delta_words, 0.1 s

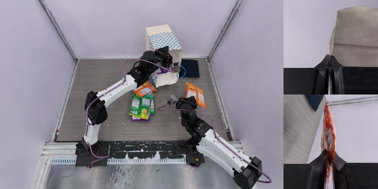R 278 766 414, 16 25 96, 28 -94 19, 7. L 129 575 616, 74 -2 67, 13 99 -11, 3. Camera 972, -2 87 50, 100 2 0

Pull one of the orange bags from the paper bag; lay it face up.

R left 8 up 7 away 4 tipaway 5 cw 6 tipleft 30 close 7 L right 0 close 3
